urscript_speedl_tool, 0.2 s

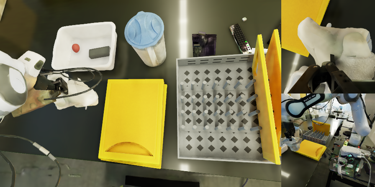R -472 608 186, -1 100 -2, -95 -1 -31, 51. Camera 906, -23 94 26, 97 24 0

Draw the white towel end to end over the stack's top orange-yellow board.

speedl(in_tool([0.014, -0.244, 0.017, 0.00, 0.00, -1.01]), a=5)
rq_move(214)
